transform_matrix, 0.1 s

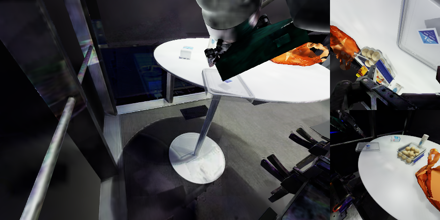R 524 115 107, 24 -79 -56, 53 59 -60, 88. Camera 300 522 226, 63 -44 -64, -54 -84 4
matrix: -0.812 0.532 0.240 0.524 0.155 0.593 -0.790 0.115 -0.563 -0.604 -0.564 0.107; gripper: 0.088

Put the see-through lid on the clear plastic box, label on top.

matrix: -0.881 0.434 0.191 0.516 0.038 0.466 -0.884 0.149 -0.472 -0.771 -0.427 0.098
